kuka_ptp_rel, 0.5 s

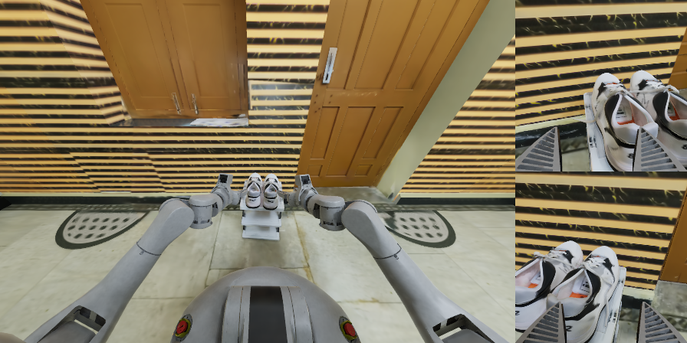R joints -47 -28 -15 -130 53 -58 -36, 609 -122 497, 84 18 -50, 21 -98 1, 83. L joints 47 31 16 -128 -53 54 35, 618 130 496, 85 -17 -49, -20 -98 -1, 84. Base. Camera 37 25 985, 84 1 -54, 1 -100 0

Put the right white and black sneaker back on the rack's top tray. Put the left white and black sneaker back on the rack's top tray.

R: PTP_REL {A1 -0.04, A2 -0.02, A3 0.06, A4 -0.06, A5 -0.02, A6 0.03, A7 0.05}
R: GRIP(83.7)
L: PTP_REL {A1 0.04, A2 0.06, A3 0.23, A4 -0.06, A5 -0.37, A6 -0.06, A7 0.13}
L: GRIP(84.4)
